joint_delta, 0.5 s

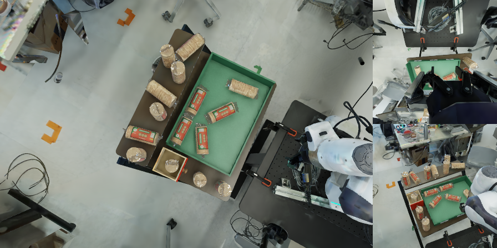R joints 2 -42 4 -158 -1 124 3, 349 24 334, 10 -3 -99, -5 100 -4, 70. Camera 655 237 1225, 6 -11 -99, -85 -52 0

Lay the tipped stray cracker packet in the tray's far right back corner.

R459784417596470670381501
